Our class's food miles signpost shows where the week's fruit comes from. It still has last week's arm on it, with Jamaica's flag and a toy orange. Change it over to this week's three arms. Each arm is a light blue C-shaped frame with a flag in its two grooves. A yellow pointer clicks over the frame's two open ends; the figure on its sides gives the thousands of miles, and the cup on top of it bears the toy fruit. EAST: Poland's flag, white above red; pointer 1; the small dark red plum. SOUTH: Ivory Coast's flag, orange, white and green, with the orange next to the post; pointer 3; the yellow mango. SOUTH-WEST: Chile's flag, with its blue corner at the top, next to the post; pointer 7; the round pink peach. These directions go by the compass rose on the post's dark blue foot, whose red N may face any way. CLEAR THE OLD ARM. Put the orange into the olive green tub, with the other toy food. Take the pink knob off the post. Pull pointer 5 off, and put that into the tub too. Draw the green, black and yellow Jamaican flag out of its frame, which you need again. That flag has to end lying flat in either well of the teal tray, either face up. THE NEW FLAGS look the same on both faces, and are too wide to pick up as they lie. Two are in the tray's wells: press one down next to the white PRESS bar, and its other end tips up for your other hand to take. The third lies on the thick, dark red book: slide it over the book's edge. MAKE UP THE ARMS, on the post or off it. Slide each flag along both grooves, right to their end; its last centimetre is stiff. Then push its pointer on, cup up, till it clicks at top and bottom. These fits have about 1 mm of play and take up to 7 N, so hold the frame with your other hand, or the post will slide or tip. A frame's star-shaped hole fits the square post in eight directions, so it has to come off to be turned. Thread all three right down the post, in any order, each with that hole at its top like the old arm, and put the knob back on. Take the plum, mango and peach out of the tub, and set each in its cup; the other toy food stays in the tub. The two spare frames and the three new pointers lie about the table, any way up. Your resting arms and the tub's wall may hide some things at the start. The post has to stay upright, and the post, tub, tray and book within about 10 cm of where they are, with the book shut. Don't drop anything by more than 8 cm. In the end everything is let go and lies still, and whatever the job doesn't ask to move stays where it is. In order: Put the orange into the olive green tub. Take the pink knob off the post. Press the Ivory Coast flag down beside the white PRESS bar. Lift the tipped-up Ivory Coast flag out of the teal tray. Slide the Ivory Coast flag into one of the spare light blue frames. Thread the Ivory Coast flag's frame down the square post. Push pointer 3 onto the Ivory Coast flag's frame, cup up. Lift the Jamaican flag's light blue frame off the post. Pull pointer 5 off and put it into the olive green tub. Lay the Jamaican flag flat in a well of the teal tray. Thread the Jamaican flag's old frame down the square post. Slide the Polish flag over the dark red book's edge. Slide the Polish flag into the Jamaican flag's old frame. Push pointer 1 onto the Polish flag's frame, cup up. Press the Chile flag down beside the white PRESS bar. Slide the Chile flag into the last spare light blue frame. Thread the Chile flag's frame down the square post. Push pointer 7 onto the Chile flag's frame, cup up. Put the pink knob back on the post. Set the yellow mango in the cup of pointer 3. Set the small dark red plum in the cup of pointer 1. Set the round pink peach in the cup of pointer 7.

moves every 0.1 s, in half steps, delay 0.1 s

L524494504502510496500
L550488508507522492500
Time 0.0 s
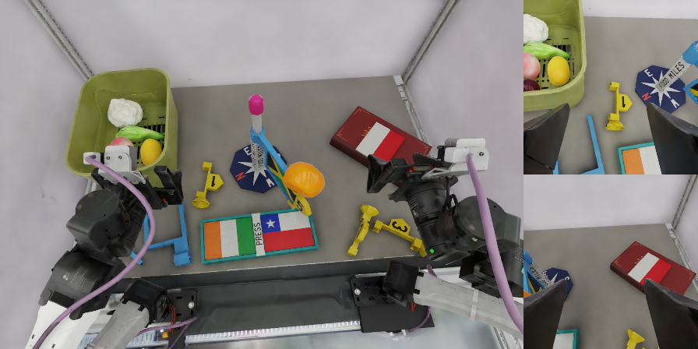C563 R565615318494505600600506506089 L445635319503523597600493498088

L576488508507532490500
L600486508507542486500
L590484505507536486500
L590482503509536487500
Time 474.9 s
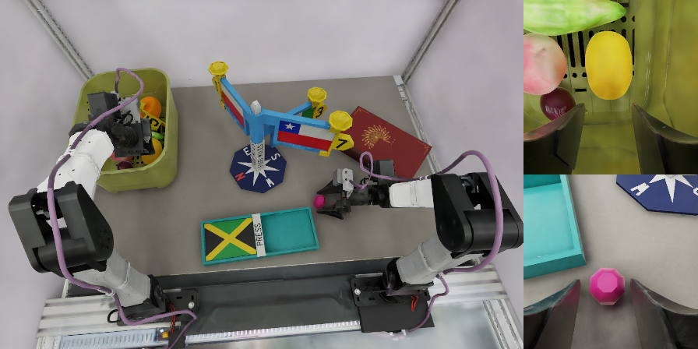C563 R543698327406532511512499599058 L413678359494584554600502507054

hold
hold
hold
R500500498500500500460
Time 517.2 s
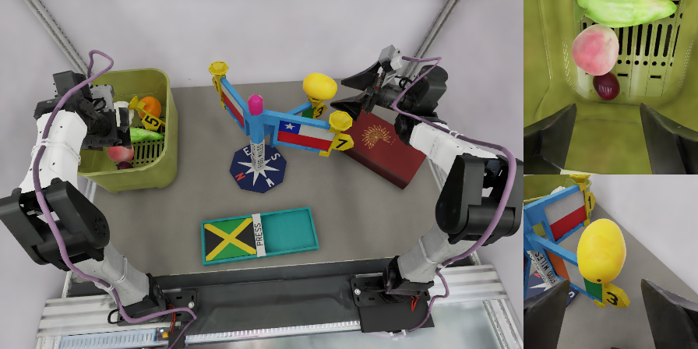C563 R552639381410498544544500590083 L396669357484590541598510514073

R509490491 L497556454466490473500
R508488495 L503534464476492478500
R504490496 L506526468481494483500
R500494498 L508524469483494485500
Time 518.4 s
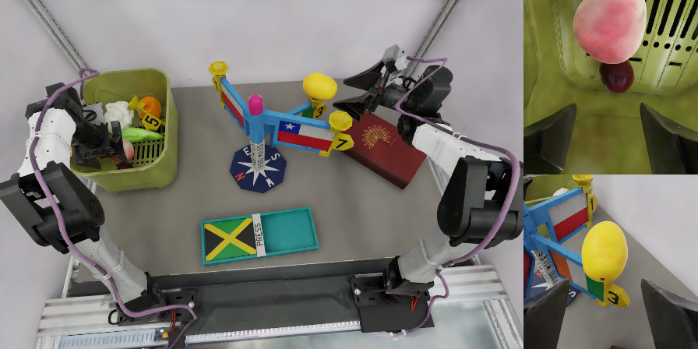C563 R553637380410498543543499590083 L392677350493597524597502522073

L513512483491500491500
L513512483491500491500
L513512483491500491500
L511512485491500491500
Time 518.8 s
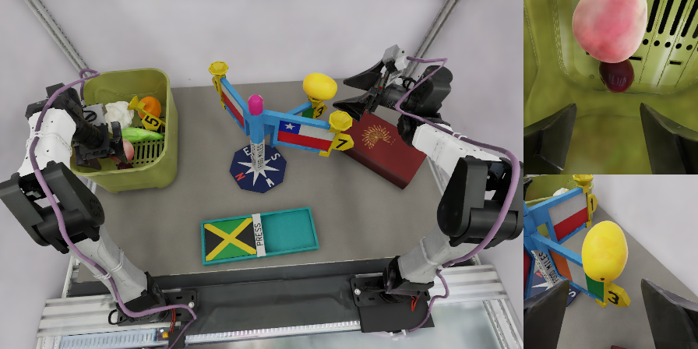C563 R553637380410498543543499590083 L392678349494597523597501522073

L509510489492500493500
L504504494
hold
L498496502
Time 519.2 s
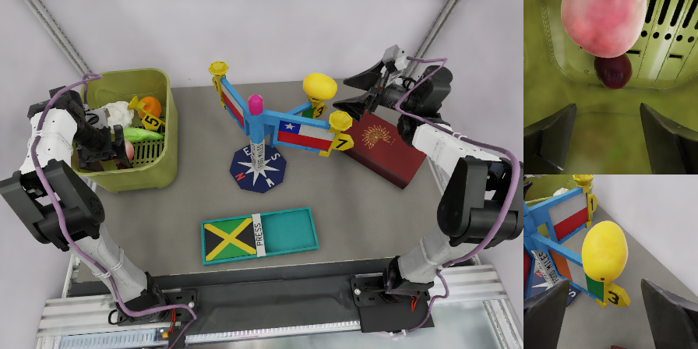C563 R553637380410498543543499590083 L394679348497598519597499522073

hold
hold
hold
hold
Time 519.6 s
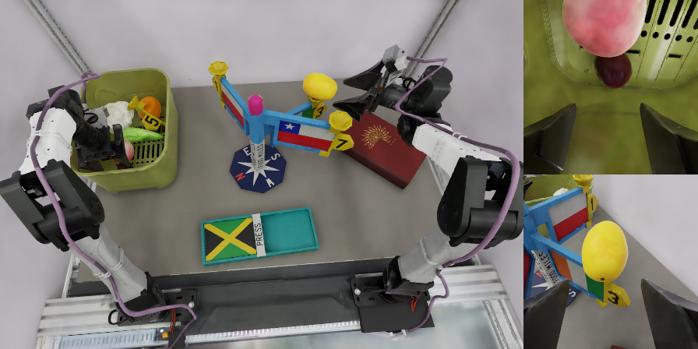C563 R553637380410498543543499590083 L393679348497598520597498523073

hold
L504506500
L510512501
L514518501
L516524501
L512536501
L512544505
L509550511
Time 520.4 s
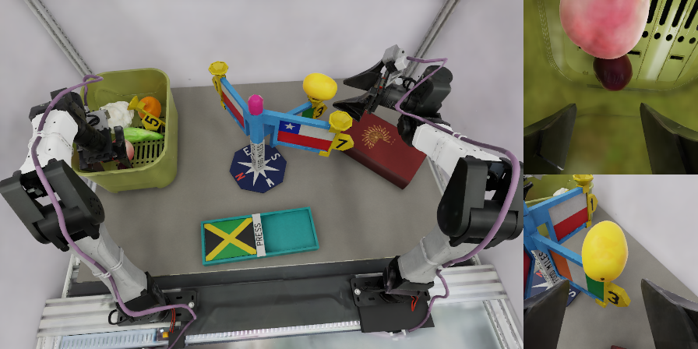C563 R553637380410498543543499590083 L394681347497598519597498524073

L509558515
L509548513
L511548511
L511542511
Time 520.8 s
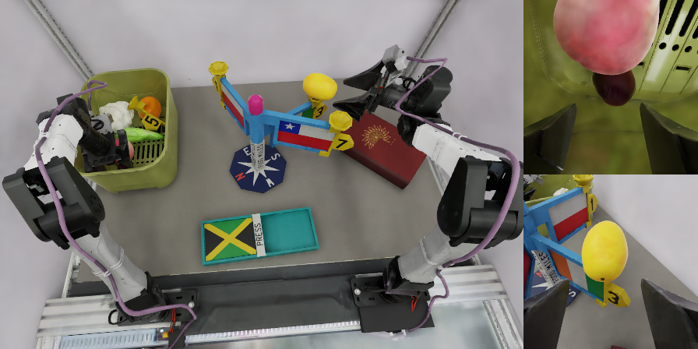C563 R553637380410498543543499590083 L393687348497598519597498524073

L511542511
L512538507
L512536505
L514534505
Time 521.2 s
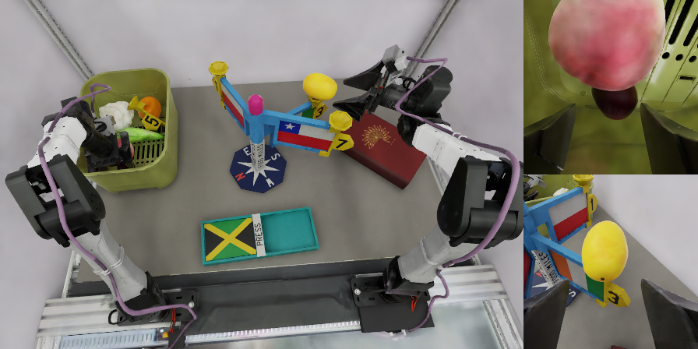C563 R553637380410498543543499590083 L393691350497598520597498524073

L514534505
L514538505
L514538503
L514532503
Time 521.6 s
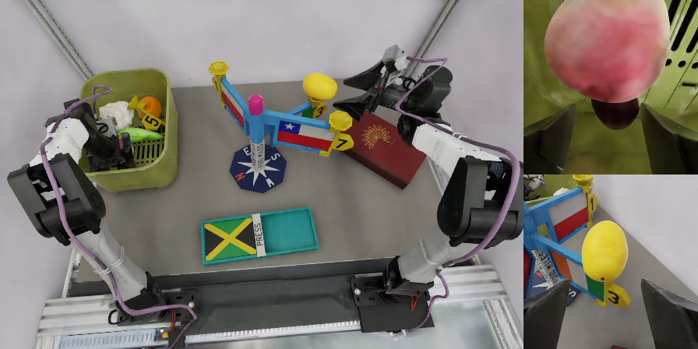C563 R553637380410498543543499590083 L393693350497598520597498524073

L514526501
L514520501
L514518499
L514518497
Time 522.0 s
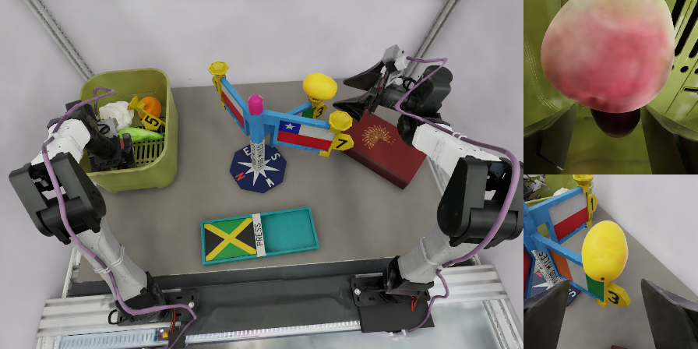C563 R553637380410498543543499590083 L393694351497598520597498524073

L516518497
L514514497
L506506500
hold
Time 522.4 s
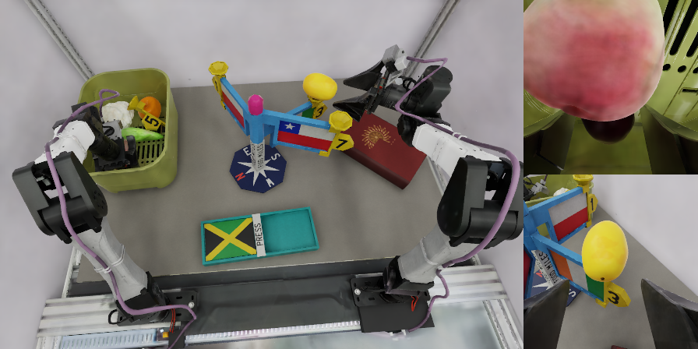C563 R553637380410498543543499590083 L395696351498598520597498523073

L494500500
L496500498
L496500496
L496500496
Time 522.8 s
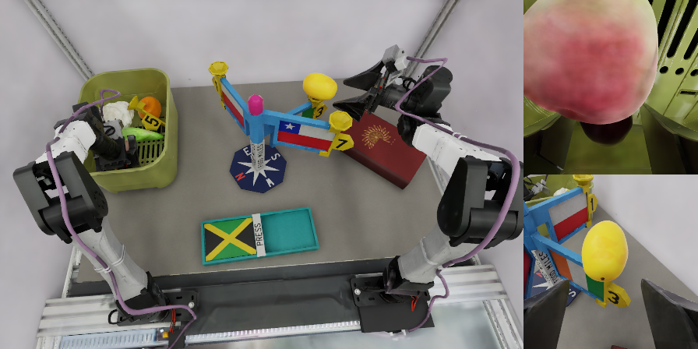C563 R553637380410498543543499590083 L395697351497598520597498523073

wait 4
L498498500500500500460
L498498500500500500460
L498498500502500500460
L500498500502500500460
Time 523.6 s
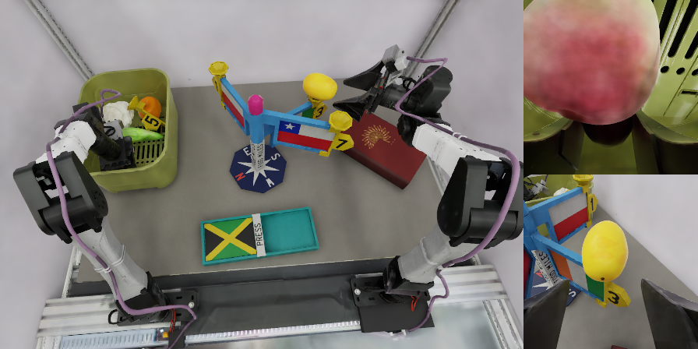C563 R553637380410498543543499590083 L395697351497598520597498523048

L500498500500500500460
L500496500500500500460
L500480498
L498466496
L498450494
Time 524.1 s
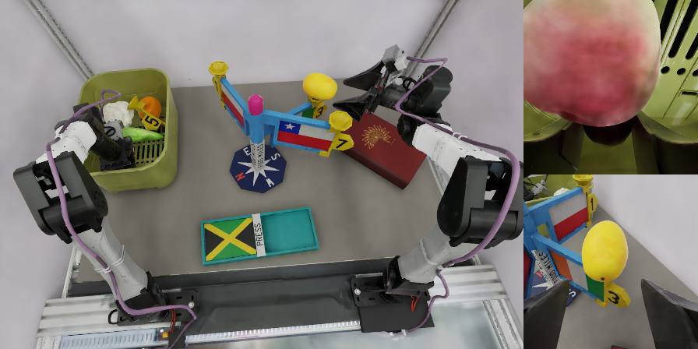C563 R553637380410498543543499590083 L395697351497598520597498523048

L498436494
L498438500
L496444504506500502490
L496454504506500502490
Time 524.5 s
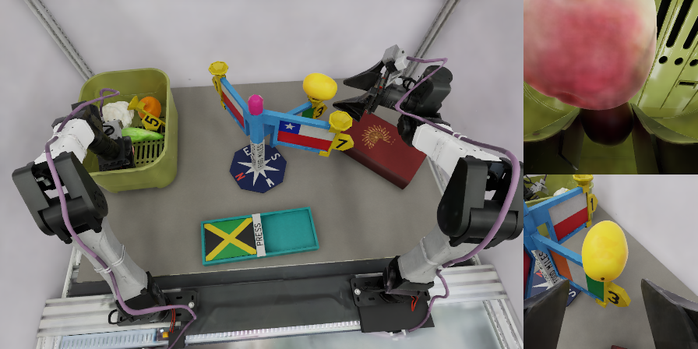C563 R553637380410498543543499590083 L396694349498598517597498523048

L496460506506500502490
L493462508508500503490
L493462510508500505490
L493464510508500505490
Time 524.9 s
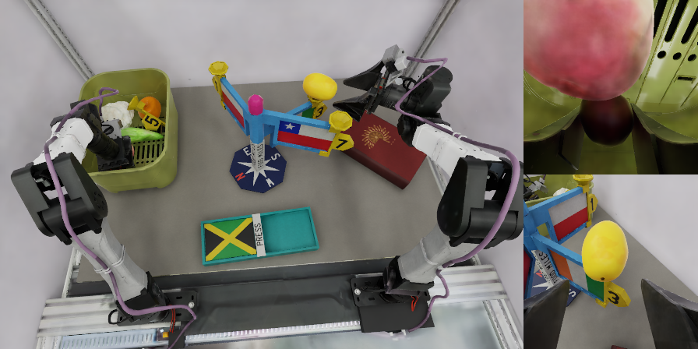C563 R553637380410498543543499590083 L396692349498598518597498523048

L494474506506500502490
L498490502
L500504496
L500510496
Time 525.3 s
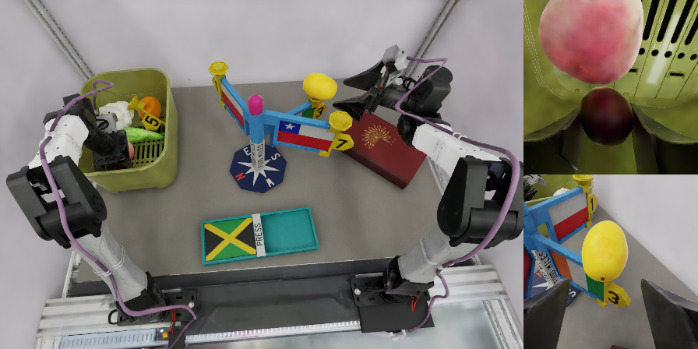C563 R553637380410498543543499590083 L395688350497598521597498523048

L500508498
L500508498
L500508498
L500508498
L500508498
L500508498
L500508498
L500508498
L505498490496500498490
L507486484492500497490
L505466490496500498490
L502446502504500500490
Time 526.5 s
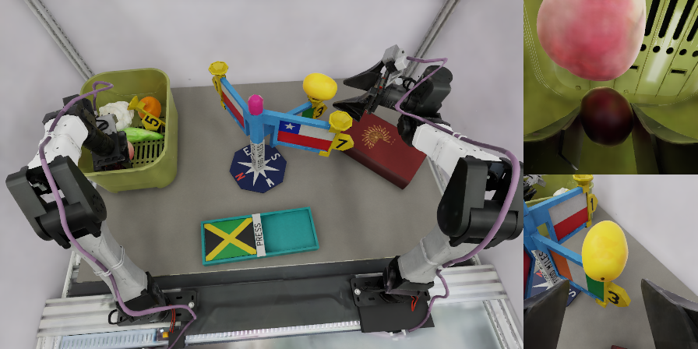C563 R553637380410498543543499590083 L395687349497598519597498523048

L504426530520502505490
L509412547529504508490
L523396566541508511490
L534382587553512512490
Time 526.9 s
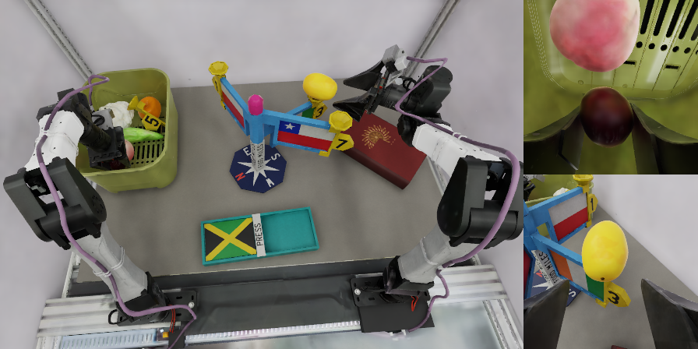C563 R553637380410498543543499590083 L395682350496597522597499523048

L552380604561516513490
L563386617565520511490
L567392621566520507490
L569398622566520505490
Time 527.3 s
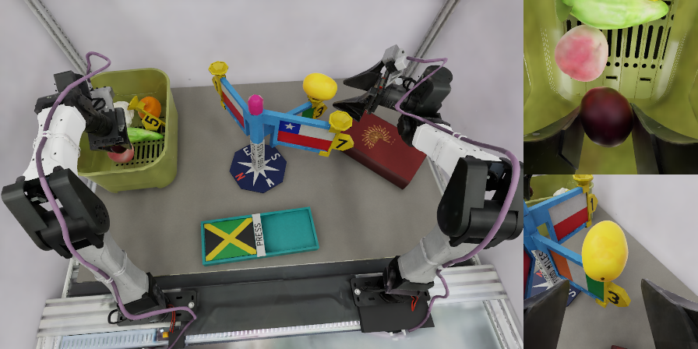C563 R553637380410498543543499590083 L401668362492589546599502514048

L573400618564520503490
L577396616566522503490
L586390611566522501490
L590386607568524499490
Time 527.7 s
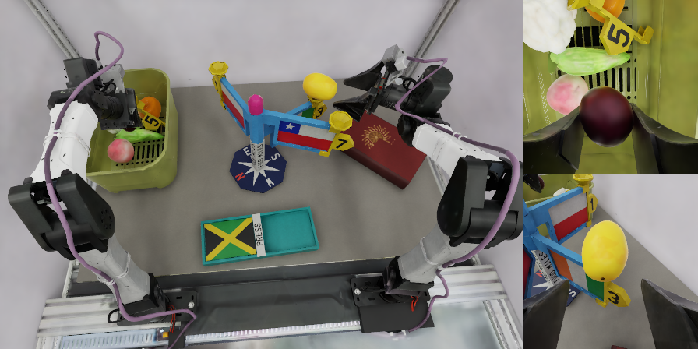C563 R553637380410498543543499590083 L409661374494578563600502506048

L595386599566524497490
L597386592567524495490
L602382584565524495490
L606376578567524493490
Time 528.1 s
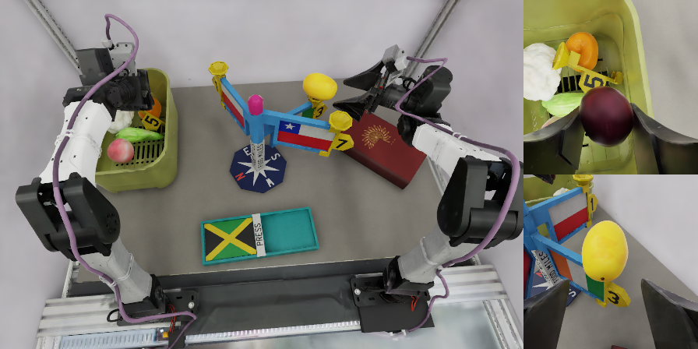C563 R553637380410498543543499590083 L421650388502558581600503495048

L582392556553520494490
L587386549555520492490
L591380545557522490490
L611370544563526489490
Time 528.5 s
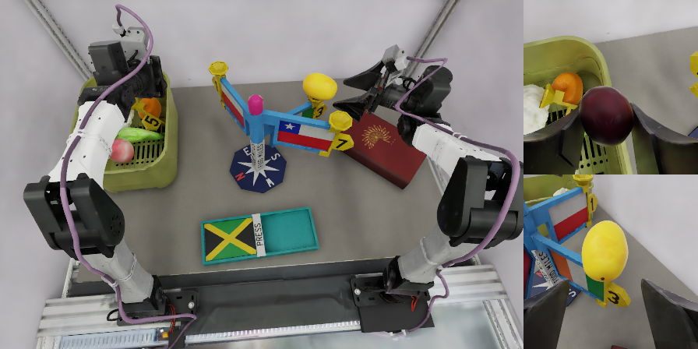C563 R553637380410498543543499590083 L429643394508544589599504489048

L596386531553522490490
L600382528553524490490
L597386519551522488490
L605386516551524488490
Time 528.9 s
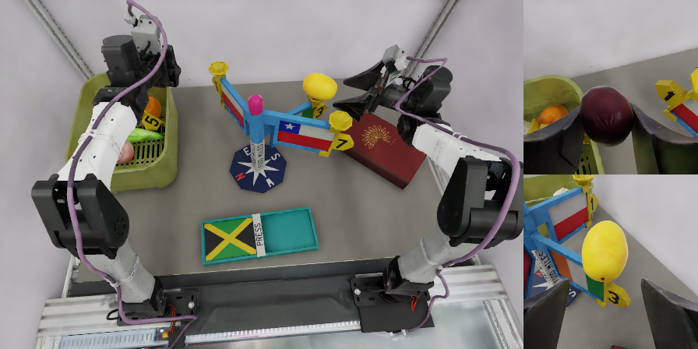C563 R553637380410498543543499590083 L441635400517528595598505481048

L610396510549526486490
L614418505543528487490
L608438502535526487490
L602454500529524488490
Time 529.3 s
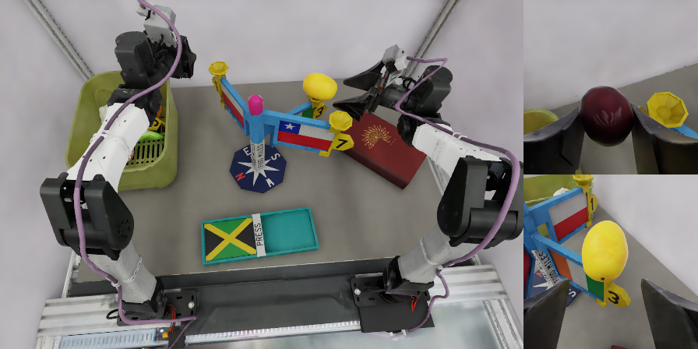C563 R553637380410498543543499590083 L455626402528510596596505472048

L586464500525520488490
L574484502519518489490
L562500503513516491490
L558508502509514493490
